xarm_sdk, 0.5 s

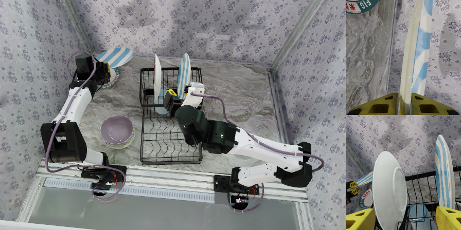R 204 -13 395, 94 31 -16, 25 -91 -34, 50. L 429 336 235, 87 -7 -49, 50 14 86, 5. Camera -195 -22 947, 49 3 -87, 9 -100 1
right.set_servo_cartesian([204.2, -12.7, 395.0, -115.0, -68.1, -48.2])
right.set_gripper_position(460)
left.set_servo_cartesian([428.7, 336.4, 234.7, 120.0, 8.6, 90.6])
left.set_gripper_position(50)

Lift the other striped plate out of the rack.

right.set_servo_cartesian([198.5, -35.4, 343.3, -149.1, -81.9, -23.1])
right.set_gripper_position(465)
left.set_servo_cartesian([457.6, 387.5, 214.5, 124.1, 4.3, 98.5])
left.set_gripper_position(0)
